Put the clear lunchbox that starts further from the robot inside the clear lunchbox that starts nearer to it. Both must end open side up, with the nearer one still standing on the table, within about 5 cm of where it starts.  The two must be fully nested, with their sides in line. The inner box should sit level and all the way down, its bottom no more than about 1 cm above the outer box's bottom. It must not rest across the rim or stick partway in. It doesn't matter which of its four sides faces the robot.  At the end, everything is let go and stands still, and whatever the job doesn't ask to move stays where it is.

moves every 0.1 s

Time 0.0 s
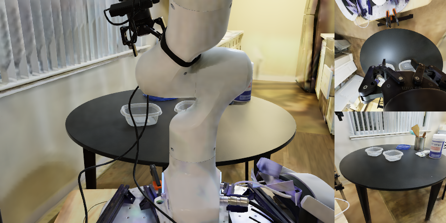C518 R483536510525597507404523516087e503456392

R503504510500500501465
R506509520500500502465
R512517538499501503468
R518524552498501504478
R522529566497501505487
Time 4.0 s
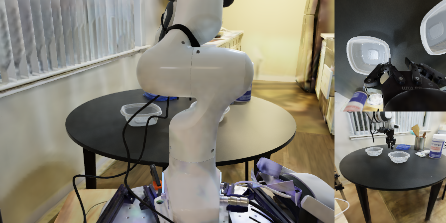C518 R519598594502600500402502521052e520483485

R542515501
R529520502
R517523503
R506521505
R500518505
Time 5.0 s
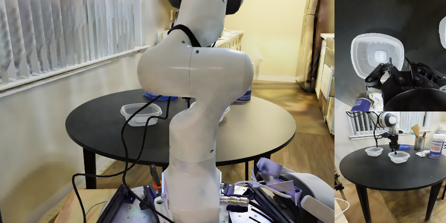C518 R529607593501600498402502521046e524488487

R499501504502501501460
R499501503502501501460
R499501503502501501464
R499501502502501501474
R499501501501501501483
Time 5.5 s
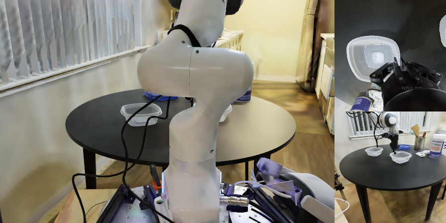C518 R529607594501600500402501521015e524488487

R499493499500499501485
R499485499500498501485
R497466498500495501485
R496447497500492501490
R478433489499489500490
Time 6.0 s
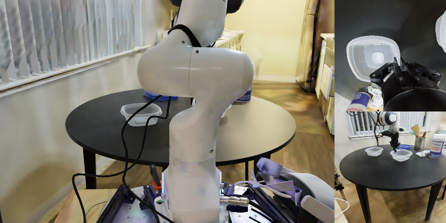C518 R528601596500600502401500517015e524486486

R461426481498487500490
R438439472497485500490
R424455463497484500490
R417474458497484499490
R416485455497484499490
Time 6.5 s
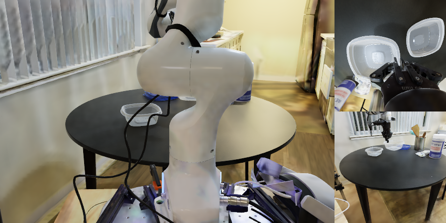C518 R502583592499600502400499499015e517476479

R418491456497485498490
R420492458498485498490
R422493460499486497490
R423494462500486497490
R432496466501488497490
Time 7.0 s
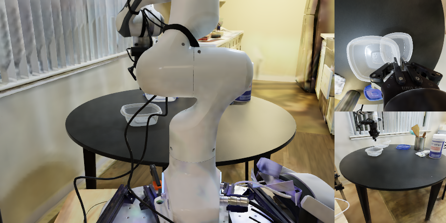C518 R468582581497600499403497478015e508473476

R441497471501490497490
R457497477501494497490
R469497481501497497490
R482498486501500497490
R490498489501501497490
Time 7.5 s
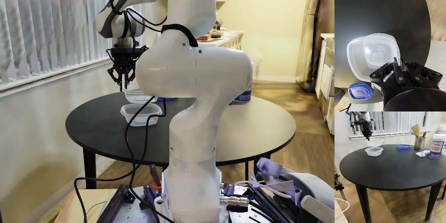C518 R450582574498600499405498469015e502472475

R497498492501501497490
R501498494501502497490
R503498494501502498490
R503498495
R503498495
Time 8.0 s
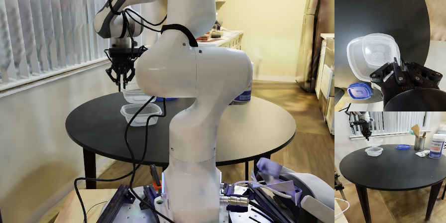C518 R449582574498600499405498469015e501472475

R503498494
R503498495
R503497495
R502496496
R502497497
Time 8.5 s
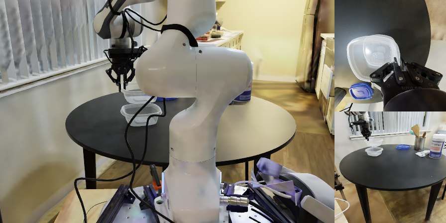C518 R449582573500600500404500471015e501472474

R501498498
hold
hold
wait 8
R500507500
R500513498
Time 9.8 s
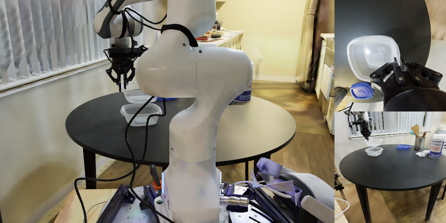C518 R450582572500600500404500471015e501471473

R500523497500501500490
R500531496
R500536497
R499538498499502500490
R499538500
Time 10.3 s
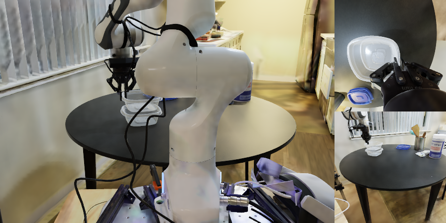C518 R450592571500600500404500472015e501473476

R498537501
R498532502
R498527502
R498520502
R498514502
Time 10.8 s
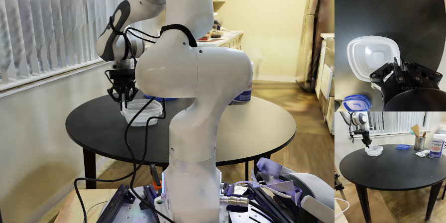C518 R450603570500600500404500472015e500477480

R499508502500500500520
R499505502500500500520
R499499502500500500540
R499495502500501500538
R499478502500501500540
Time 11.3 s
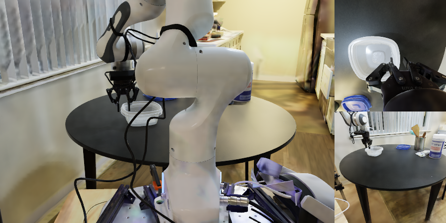C518 R450603570500600500404500472041e500478480

R499461502500501500540
R499443501500501500538
R499432497498501500529
R499438494497500501520
R499449493497500501511
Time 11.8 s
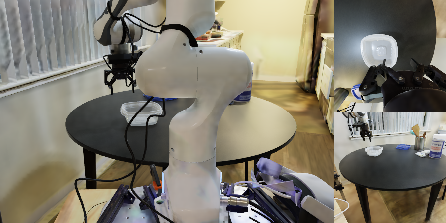C518 R450585573502600504404503474086e500472474

R500469493496499502500
R500486494496499502500
R499495495495498502500
R499499495495498502500
R498499495496498502500
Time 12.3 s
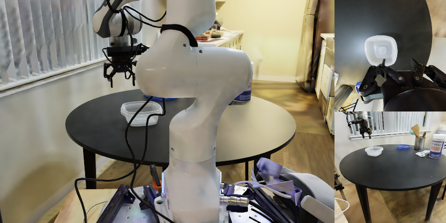C518 R451579572502600503403503474087e501469471

R498499496496498503500
R498498498497498502500
R499498500498499502500
R498499501
R498501501
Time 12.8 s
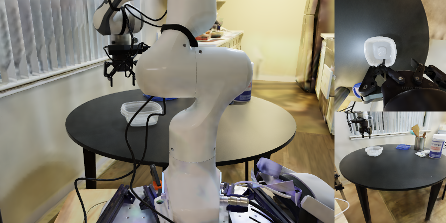C518 R450579571500600500404500473087e501469471

R498502501
R499502501
R499502501
hold
hold
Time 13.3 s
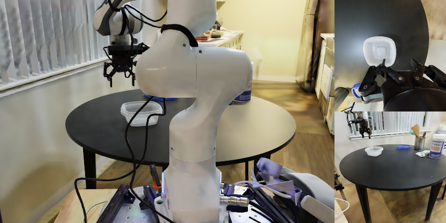C518 R450579571500600500404500473087e501469471

hold
hold
hold
hold
hold
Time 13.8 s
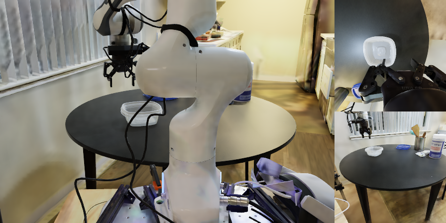C518 R450579571500600500404500473087e501469472

hold
hold
hold
hold
hold
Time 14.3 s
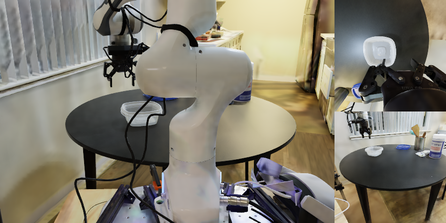C518 R450579571500600500404500473087e501469472

done
